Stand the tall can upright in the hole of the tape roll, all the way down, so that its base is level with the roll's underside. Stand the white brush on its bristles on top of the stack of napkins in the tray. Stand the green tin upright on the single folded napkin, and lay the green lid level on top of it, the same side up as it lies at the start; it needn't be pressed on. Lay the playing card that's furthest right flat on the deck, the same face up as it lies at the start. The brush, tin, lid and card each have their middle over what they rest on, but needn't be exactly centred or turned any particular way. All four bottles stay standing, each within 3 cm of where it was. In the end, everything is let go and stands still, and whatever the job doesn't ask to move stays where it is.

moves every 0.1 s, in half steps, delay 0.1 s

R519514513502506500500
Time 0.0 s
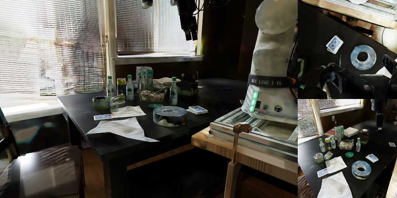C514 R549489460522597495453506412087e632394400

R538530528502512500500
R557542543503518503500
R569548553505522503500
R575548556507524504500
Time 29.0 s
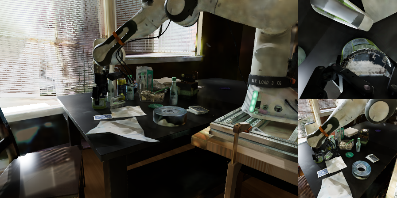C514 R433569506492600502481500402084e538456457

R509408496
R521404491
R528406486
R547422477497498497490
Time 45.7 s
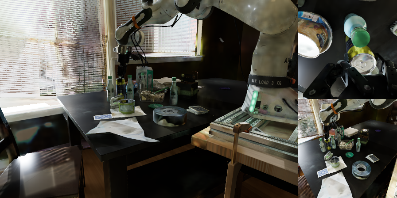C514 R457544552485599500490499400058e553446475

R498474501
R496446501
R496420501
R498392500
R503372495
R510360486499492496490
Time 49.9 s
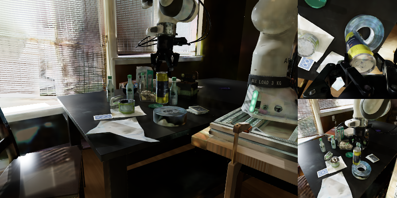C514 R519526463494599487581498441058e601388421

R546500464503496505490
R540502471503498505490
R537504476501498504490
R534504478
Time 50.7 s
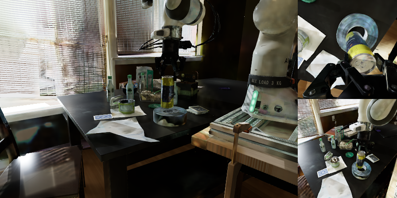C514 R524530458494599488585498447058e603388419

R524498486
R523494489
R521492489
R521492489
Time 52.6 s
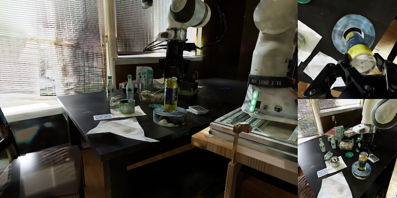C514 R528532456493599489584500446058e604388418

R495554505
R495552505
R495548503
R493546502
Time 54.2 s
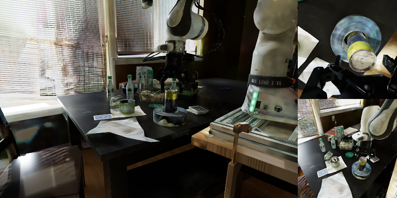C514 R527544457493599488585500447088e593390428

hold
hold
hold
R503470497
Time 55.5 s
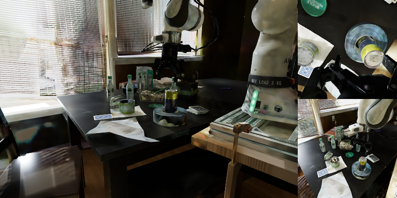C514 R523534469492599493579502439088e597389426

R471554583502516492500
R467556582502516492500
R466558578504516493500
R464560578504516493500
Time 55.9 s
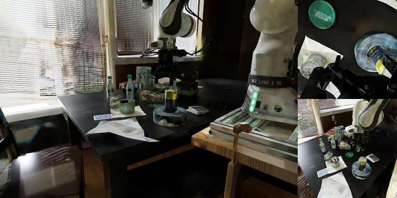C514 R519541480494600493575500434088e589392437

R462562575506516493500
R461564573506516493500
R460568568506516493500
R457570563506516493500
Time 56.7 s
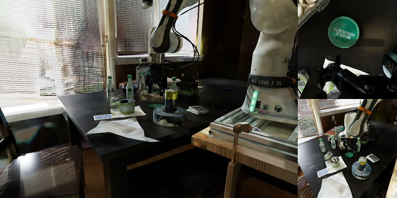C514 R510558499498600497565499424088e572406456

R474548529505510495500
R477544527505510497500
R480536522505508497500
R485532517505504497500
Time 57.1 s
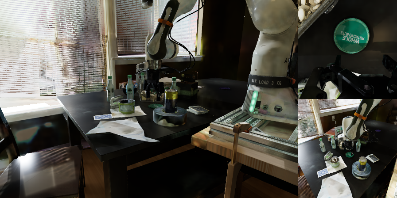C514 R507565503499600498562499421088e567412460

R488528514
R489524510
R490522508
R492520506
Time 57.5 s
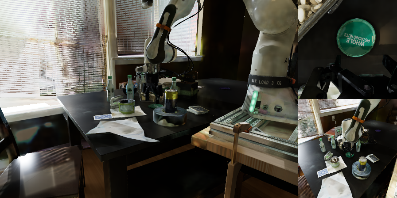C514 R506569505500600498561499421088e564415462

R492520506
R492520506
R493514504
R493510502
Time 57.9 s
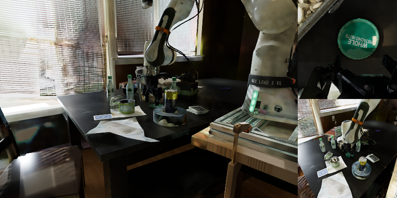C514 R506572506500600498561499421088e563417463

R495504503
R495500503
R496498501
R496498501
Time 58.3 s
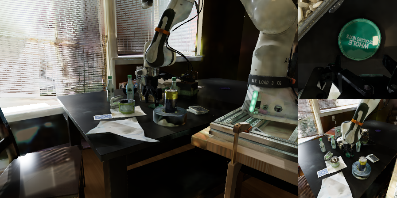C514 R506573506500600498561499421088e562418464

hold
hold
hold
hold
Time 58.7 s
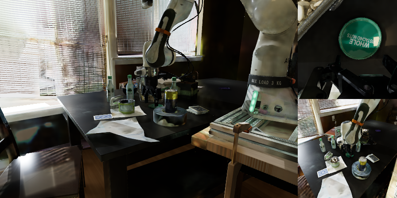C514 R505573506500600500561500421088e562418464

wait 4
R500510502
R499518504
R499518504
R499522504
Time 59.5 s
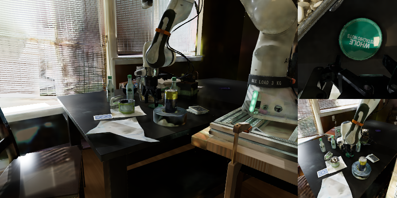C514 R505574506500600500561500420088e562419464

R500522506
R500522506
R506516510
R509512513
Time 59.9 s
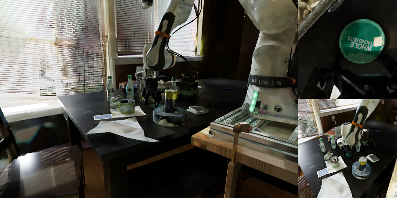C514 R506577507500600500560500420088e561421465

R511506513
R508502510
R504502507
R503502505
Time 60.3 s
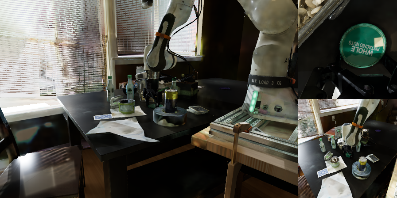C514 R507578508501600500560500420088e561421466

hold
hold
hold
hold
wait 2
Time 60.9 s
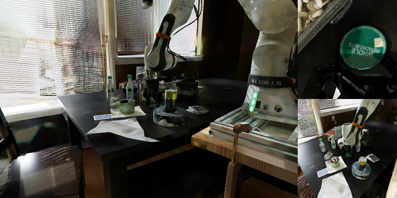C514 R508578509501600501560500420088e561421466

R495500495
R495500495
R497500495
hold
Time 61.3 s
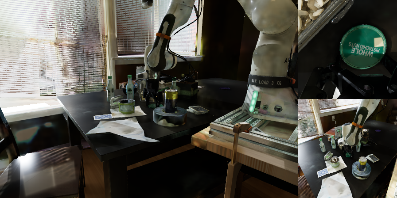C514 R507578509500600500561500421088e561422466

hold
hold
hold
R500500500500502500460
R500500500500502500460
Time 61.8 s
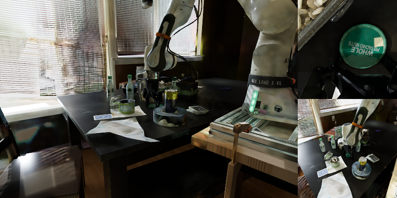C514 R507578509500600500561500421086e561422466

R502502500500502500460
R504504499498502500460
R502504499500502500460
R502504499500502500460
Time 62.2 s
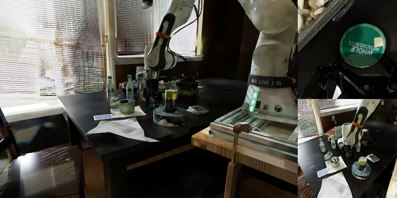C514 R507577509500600500561500421082e562421466

R502504499
R502504499
R502504499
R502504499
R499478496
R495450495
R485430488500508500490
R476410482498516500490
R467408469499530498490
R459414459497540497490
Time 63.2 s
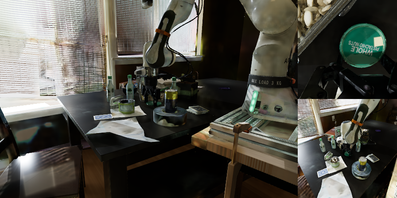C514 R503572509498600501558502418082e562419465

R447424449497544495490
R441434446497546495490
R442442452497548495490
R447446458499552496490
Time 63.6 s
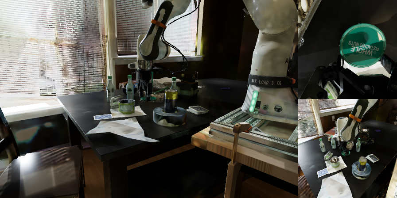C514 R495564503498600500540501408082e562415459

R451452465499554496490
R453456467498554493490
R445456464497552495490
R436458459497550495490
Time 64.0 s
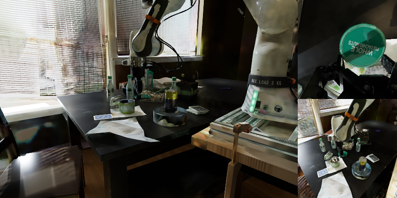C514 R486560498498600500516501401082e559414453

R429462455499548496490
R429468455499544496490
R447476466499532496490
R455488472497534495490
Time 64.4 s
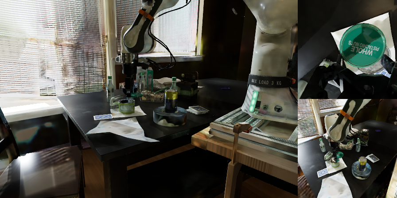C514 R476556491498600501494501400082e556415449

R462496480497536495490
R465498483497536495490
R471504484498526493490
R479508486498518493490
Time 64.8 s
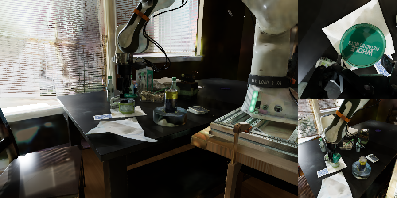C514 R470556489498600500479500402082e553417447

R484510490499512496490
R488508491499508496490
R491502494499506496490
R491502496499506496490
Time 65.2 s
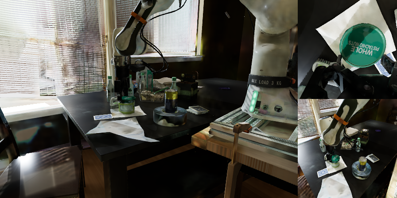C514 R468559487499600500475500403082e550419447

R493502496
R495504495
R495500495
R495494495
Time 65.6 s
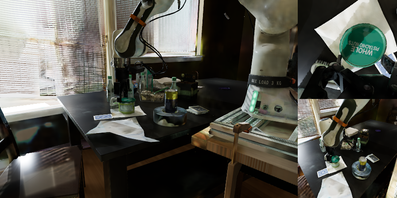C514 R468561487499600500474500403082e549421447

R495492495
R495492495
R495492495
R495492495
R495492495
R499492496
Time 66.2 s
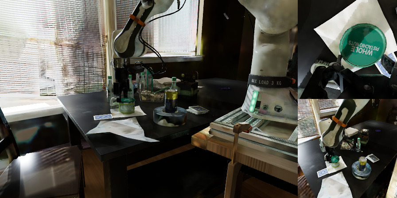C514 R467561487499600500473500404082e549421447

R500494498
R502496500
R504498501
hold
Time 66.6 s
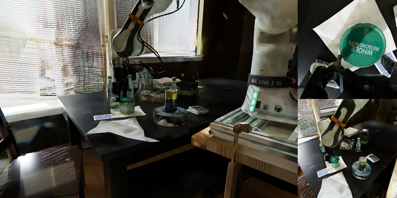C514 R467561487501600500473500404082e548421446

hold
hold
hold
R502498499500498502514
R502498499500498502505
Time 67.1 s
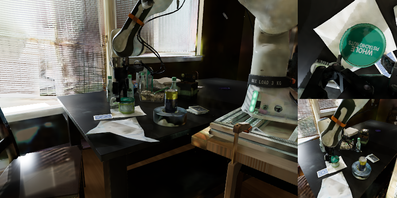C514 R467561487501600500472500404082e548421446

R502498499500498502505
hold
hold
hold
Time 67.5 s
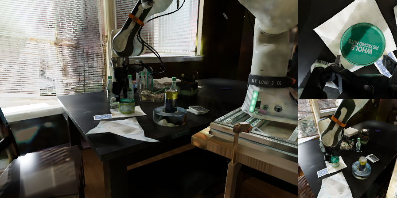C514 R467561487501600500472500404087e548421446

hold
hold
hold
hold
R489486501
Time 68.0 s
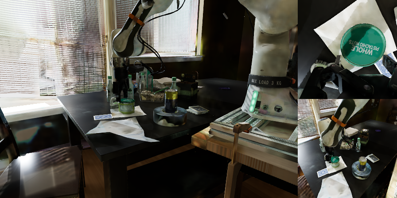C514 R467561487501600500473500404087e549421446

R478474505
R478468507504512501500
R478466507506524501500
R484470506508540500500
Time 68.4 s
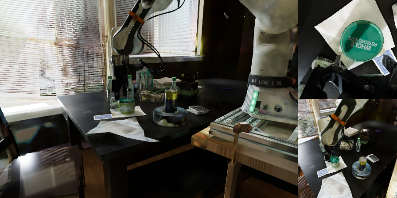C514 R466557487499600500472500404087e549420445

R490474506510550501500
R493476511513554499500
R497478514513556499500
R498478518515558500500
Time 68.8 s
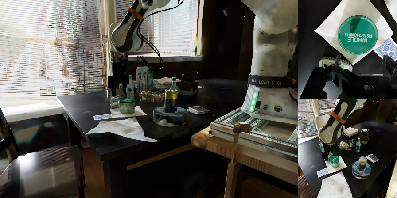C514 R464553488498600504451502413087e550418443

R497480520514558501500
R496482524514558501500
R494484523514558501500
R494486523514558501500
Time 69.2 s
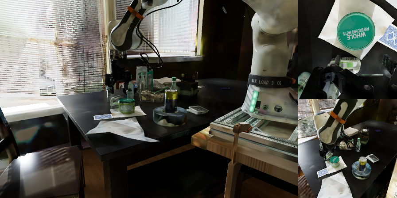C514 R463551491498599510429506430087e549418438

R492490523514558501500
R490494522514558501500
R488498522515558500500
R487502526515558500500
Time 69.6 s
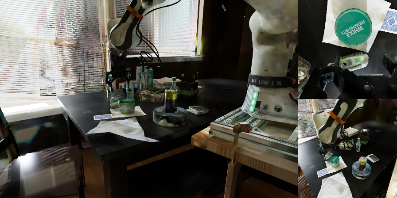C514 R463548494499599516412507452087e548418435

R484504529515558498500
R479504534515558498500
R476502537517558498500
R473502541517558498500
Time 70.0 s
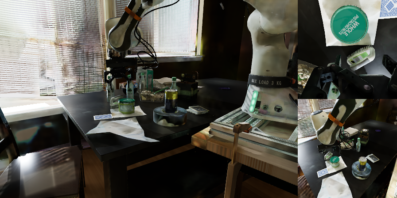C514 R463548497502598520403507479087e546419432

R473504543517558498500
R471504542517558498500
R471504542517558498500
R472506538517558498500
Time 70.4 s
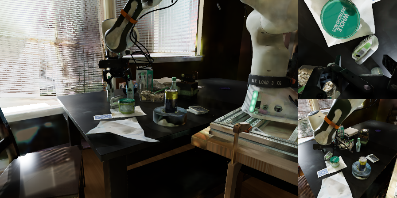C514 R462547502507597524400506507087e543423430

R473506534517558498500
R474508531517558496500
R475508527517556496500
R473510524519556497500
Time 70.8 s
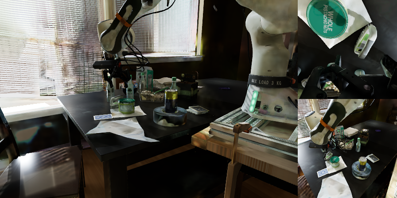C514 R461548506513596525407504535087e539429429

R474512522519556499500
R475518518515540498469
R476520514512524495468
R479520511510512494471
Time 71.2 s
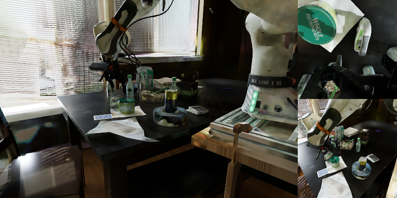C514 R460550509518595526418500557079e536435429

R479520511507508496482
R481518512507506496492
R483518512505504495500
R483512510505504495500
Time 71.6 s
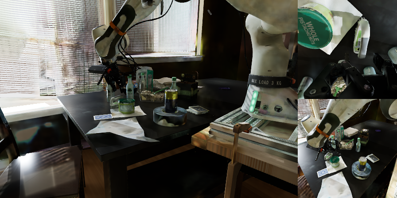C514 R460553510520594527419500559055e535438430

R482508506505504495500
R483504504505504497500
R483502502505502497500
R483502502505502497500
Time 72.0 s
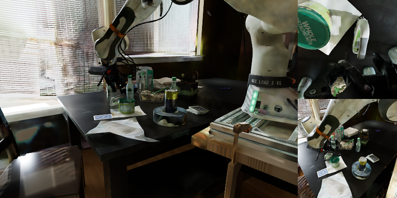C514 R460554511520594527419500559055e534440430

R483502502505502497500
R485500502505502497500
R485498502
R489494501
R494494500
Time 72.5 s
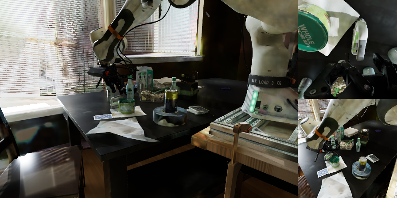C514 R458555511521594528420500560055e533442430

R498494500
R500496498
hold
hold
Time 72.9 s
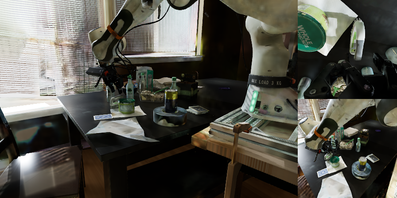C514 R457554511522593529420500560055e533443430

R504500499
R504500499
R504500499
R504500499
R504500499
R504500499
R504500499
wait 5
R499510498
R499522496
R499524496
R497530497
R492534498
R490536499
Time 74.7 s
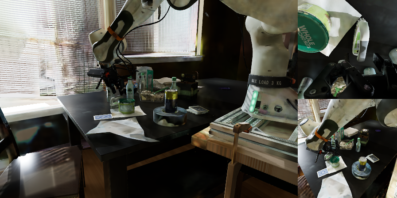C514 R459556511523593529420501560055e533443430

R487532501
R485532502
R483532504
R483532504
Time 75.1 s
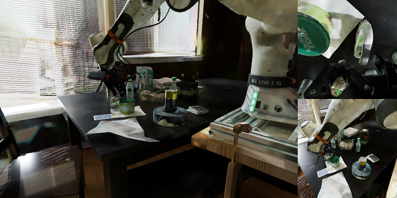C514 R460559510524593529420502560055e532444429

R483530504
R481524503
R480520505
R480516505499498506460
